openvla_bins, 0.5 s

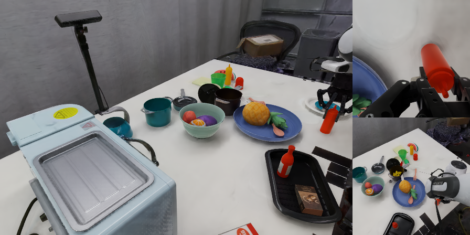R 561 -3 801, -4 88 47, 80 31 -52, 33. Camera 512, -3 -84 -54

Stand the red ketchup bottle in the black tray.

125 119 115 123 127 129 0
